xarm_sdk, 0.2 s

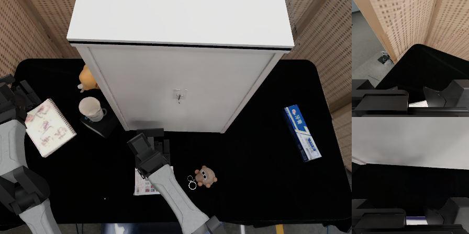R 393 82 17, 43 8 -90, 18 -98 0, 74. L 566 642 34, 63 51 -58, 63 -78 0, 74. Camera 239 -1 906, 36 2 -93, 13 -99 3
right.set_servo_cartesian([392.6, 82.3, 17.1, -180.0, -26.2, 10.7])
right.set_gripper_position(850)
left.set_servo_cartesian([566.0, 642.4, 34.0, -179.6, -54.2, 38.7])
left.set_gripper_position(846)

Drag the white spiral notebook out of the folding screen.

right.set_servo_cartesian([393.5, 83.7, 19.2, -179.7, -26.6, 10.6])
right.set_gripper_position(849)
left.set_servo_cartesian([563.2, 639.2, 9.2, -179.5, -52.2, 39.5])
left.set_gripper_position(850)
